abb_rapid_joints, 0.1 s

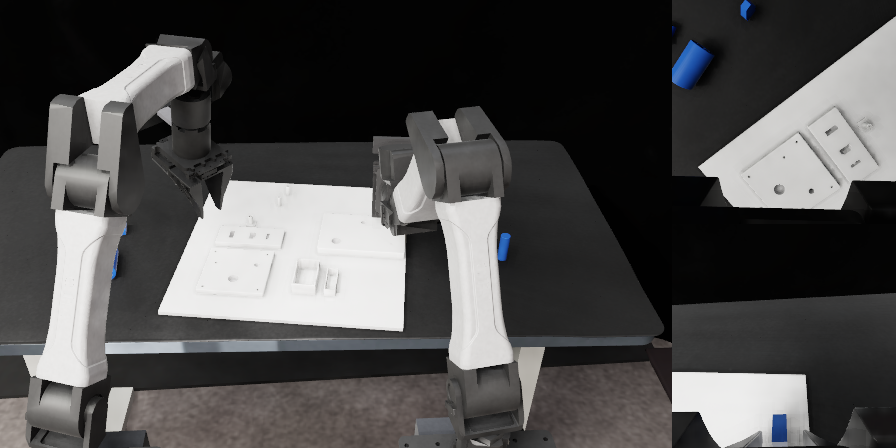R joints 9 121 60 39 13 6, 532 -204 25, 93 -9 -36, -10 -100 -1, 35. L joints -18 124 121 -82 -9 -60, 391 112 132, 13 12 -98, 68 -74 0, 32. Camera -542 -43 776, 81 -4 -59, -5 -100 0
T_ROB_R: MoveAbsJ [8.7,120.6,59.6,39.4,13.1,5.6], vmax, fine, tool0;
T_ROB_R: g_MoveTo 34.7;
T_ROB_L: MoveAbsJ [-17.8,123.7,121.1,-82.2,-8.5,-59.9], vmax, fine, tool0;
T_ROB_L: g_MoveTo 32.1;

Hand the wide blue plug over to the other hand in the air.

T_ROB_R: g_MoveTo 35.4;
T_ROB_L: MoveAbsJ [-17.8,123.4,119.8,-81.4,-8.4,-59.7], vmax, fine, tool0;
T_ROB_L: g_MoveTo 31.5;
